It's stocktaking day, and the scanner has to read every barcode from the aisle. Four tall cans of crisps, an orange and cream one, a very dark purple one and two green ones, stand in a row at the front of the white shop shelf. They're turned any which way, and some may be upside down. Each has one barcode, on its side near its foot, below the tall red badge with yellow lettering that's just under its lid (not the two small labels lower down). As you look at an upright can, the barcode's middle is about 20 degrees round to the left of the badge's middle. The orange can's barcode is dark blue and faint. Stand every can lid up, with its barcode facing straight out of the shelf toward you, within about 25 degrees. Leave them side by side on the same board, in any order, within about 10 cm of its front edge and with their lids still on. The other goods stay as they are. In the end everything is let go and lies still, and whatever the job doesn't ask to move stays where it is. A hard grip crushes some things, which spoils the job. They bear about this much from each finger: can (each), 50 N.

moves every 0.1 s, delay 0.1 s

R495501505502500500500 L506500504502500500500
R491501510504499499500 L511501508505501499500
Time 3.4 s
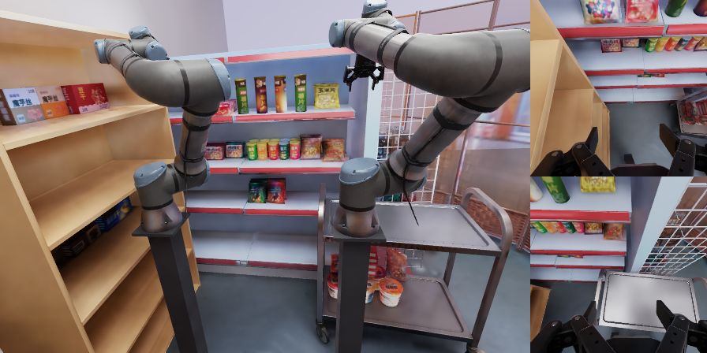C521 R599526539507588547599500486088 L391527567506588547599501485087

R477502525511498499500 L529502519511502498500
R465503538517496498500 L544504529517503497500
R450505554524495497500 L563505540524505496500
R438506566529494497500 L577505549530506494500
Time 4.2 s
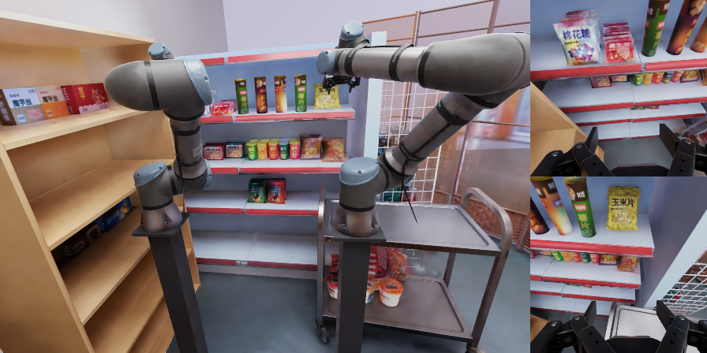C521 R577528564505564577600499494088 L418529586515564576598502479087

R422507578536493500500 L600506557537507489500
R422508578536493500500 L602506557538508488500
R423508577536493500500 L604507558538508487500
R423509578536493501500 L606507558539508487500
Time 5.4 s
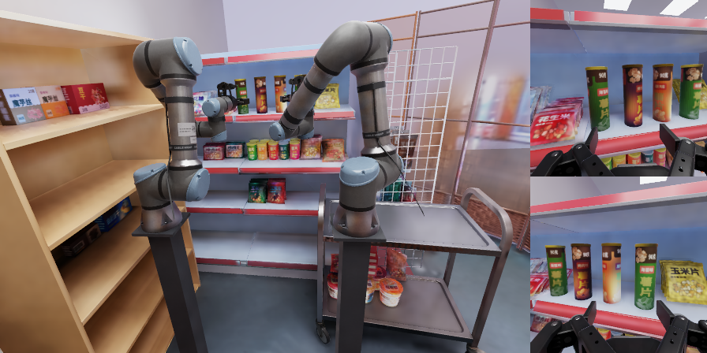C521 R534532607492501600600500508088 L467532616533501594594500467087

R498501502 L502501501
hold
hold
hold
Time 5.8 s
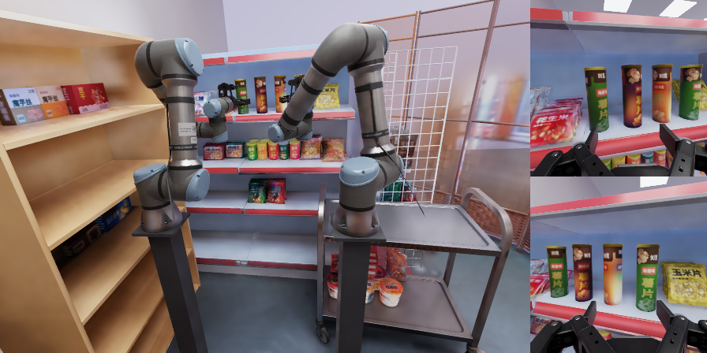C521 R534532608492500600600500508088 L468532617533500594594500467087

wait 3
R501497498499496500500 L506501503
R502495495499493500500 L512502505500499500500
R505487488500483501500 L530506514500497500500
R509480482500474501500 L545509521500495500500
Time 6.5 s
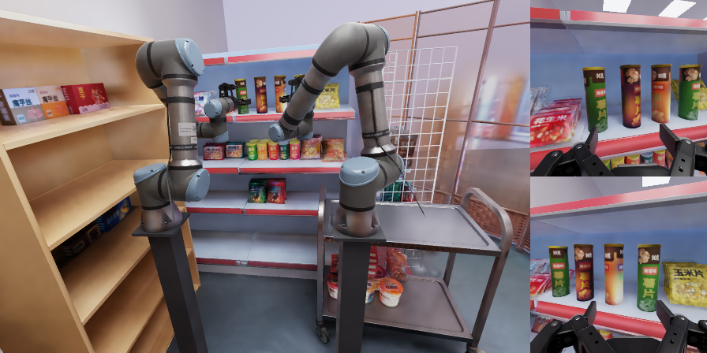C521 R534532608489500599599500511088 L469532617533500594594500467087

R512473474500462501500 L564513530500493500500
R515467467500454500500 L579517536500492500500
R515466464500452500500 L589519540500491500500
R516465462500452500500 L595521542500491500500
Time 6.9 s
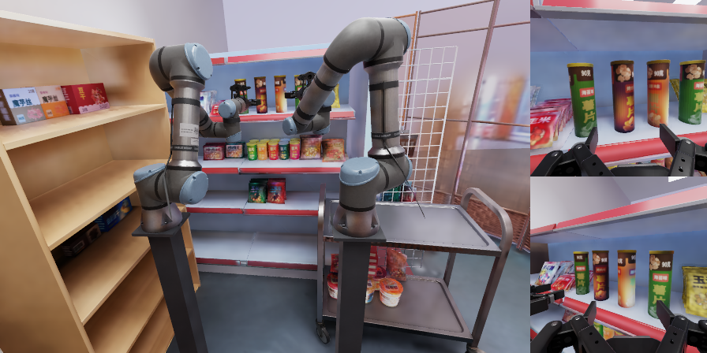C521 R536525603458500591591500542088 L485535625528500596596500472087

R514470466500460500500 L594521541500491500500
R512476472500468500500 L592520539500492500500
R509484480500479500500 L577517532500493500500
R506491488500487500500 L563514526500494500500
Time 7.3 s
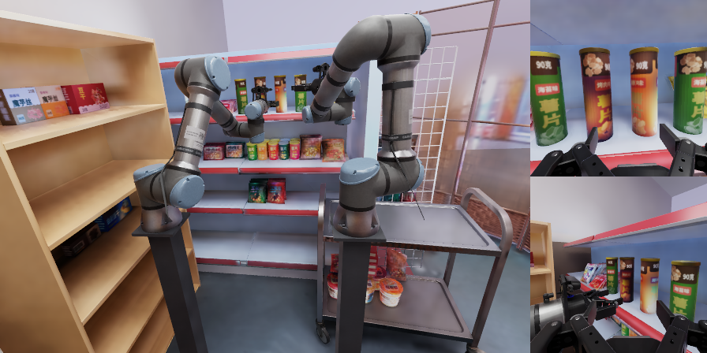C521 R539519596434500575575500566088 L505539634522500598598500478087

R504496493500493500500 L543510517500496500500
R502498497500497500500 L527507511
L514504506
L507503503
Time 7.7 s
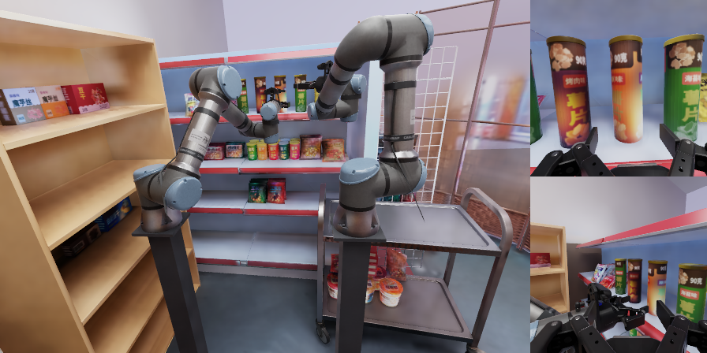C521 R540517594428500569569500572088 L517542639518500598598500482087

L503502501
hold
hold
hold
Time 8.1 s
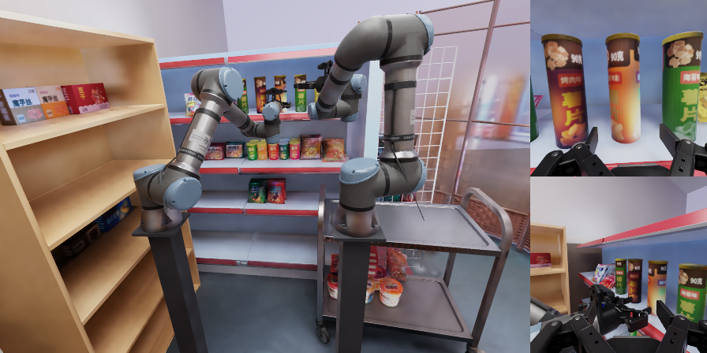C521 R540517594428500569569500572088 L519542640518500598598500482087

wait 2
L501499506
L504498512
L507498531
L509498547
L510499557
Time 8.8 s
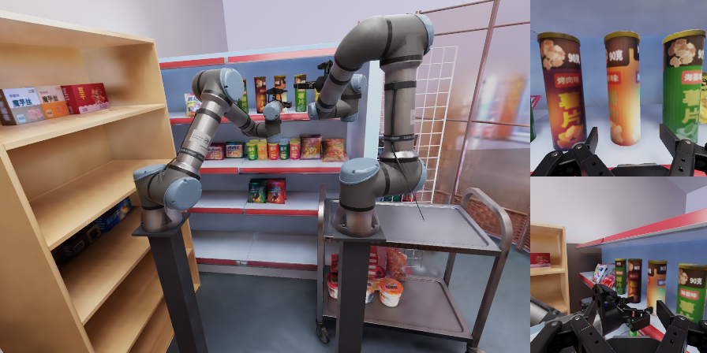C521 R540517594428500569569500572088 L520542643517500598598500483087

L510499561
L509500553
L507500544
L505500531
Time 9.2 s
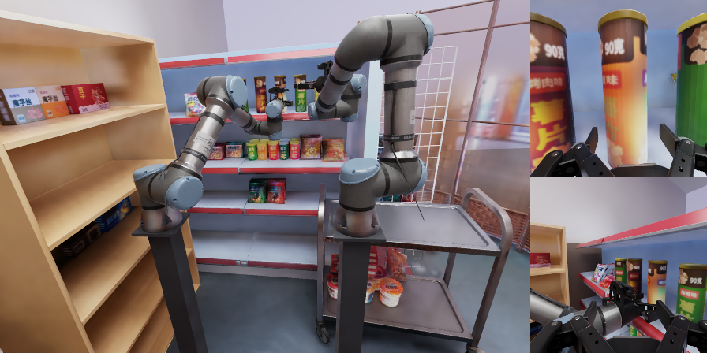C521 R540517594428500569569500572088 L522542657517500598598500483087

L503500522
L501500514
L500500508
L499500505
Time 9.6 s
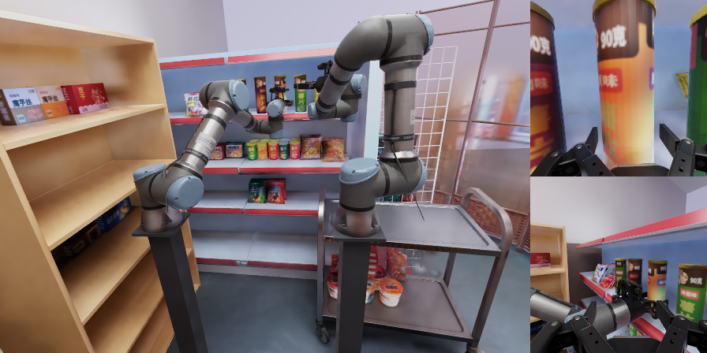C521 R540517594428500569569500572088 L523542662517500598598500483087

L499500503
hold
hold
hold
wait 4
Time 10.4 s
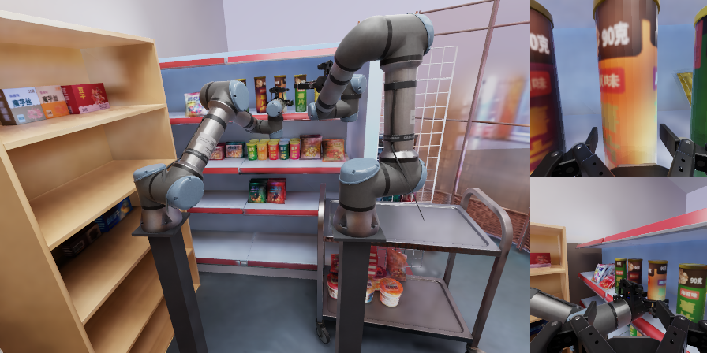C521 R540517594428500569569500572088 L523542663518500598598500482087

L500499499500500500460
L500499499500500500460
L500500499500500500460
hold
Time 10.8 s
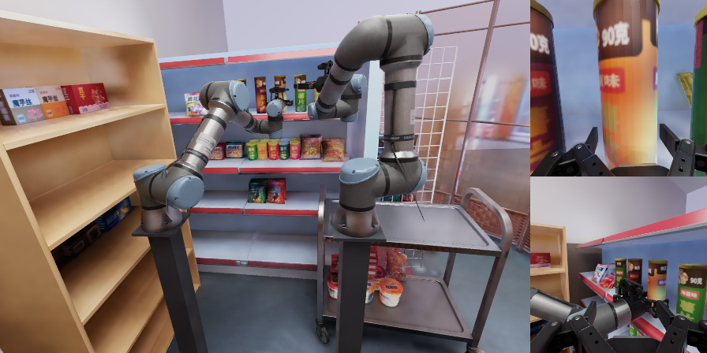C521 R540517594428500569569500572088 L523542663518500598598500482079

L500497499500500500464
L500494499500500500475
L499491489500500500475
L497488479500500500475
